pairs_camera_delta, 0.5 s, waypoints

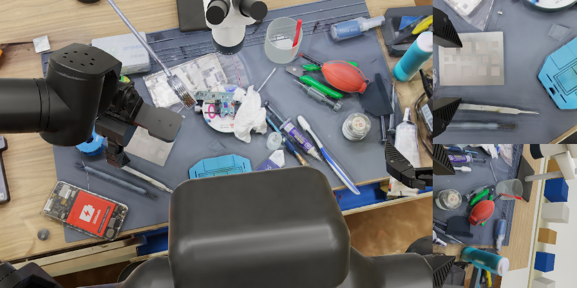R 340 -28 942, -32 -56 77, 91 -40 8, 108. L -166 -5 1073, 0 27 96, -42 88 -24, 73. Camera 1050, 0 -28 -96

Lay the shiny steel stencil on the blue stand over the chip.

L: position x=+0 y=-14 z=+12 rotation rx=-0.1 ry=-0.2 rz=-0.6 grip=+16
